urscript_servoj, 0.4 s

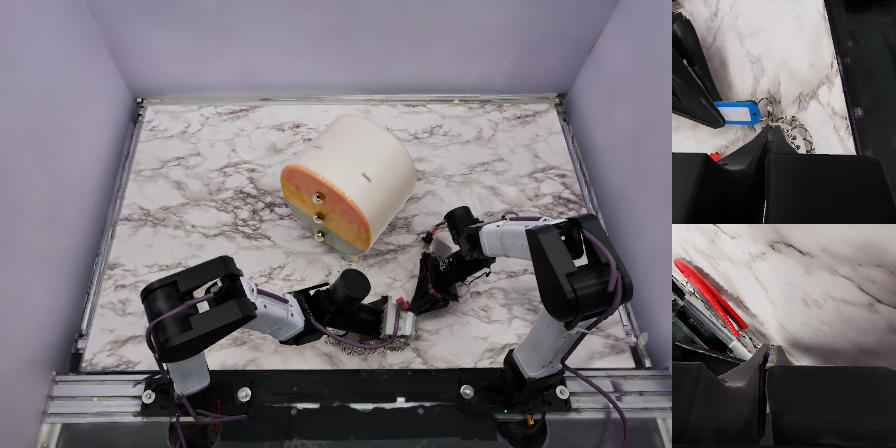R joints 15 100 41 -31 -44 20, 170 -124 16, -19 67 -71, -15 -74 -66, 3. L joints -66 101 34 39 27 20, 112 -94 39, -8 -90 -43, -98 14 -11, 3. Camera -164 38 965, 49 0 -87, -1 -100 0
servoj([0.2630, 1.7382, 0.7187, -0.5436, -0.7678, 0.3440]) # right
rq_move(246) # right
servoj([-1.1470, 1.7609, 0.5890, 0.6787, 0.4689, 0.3557]) # left
rq_move(247) # left

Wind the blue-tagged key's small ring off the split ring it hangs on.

servoj([0.2541, 1.7259, 0.7201, -0.5781, -0.7438, 0.3236]) # right
rq_move(255) # right
servoj([-1.1456, 1.7620, 0.5957, 0.6582, 0.4748, 0.3640]) # left
rq_move(255) # left
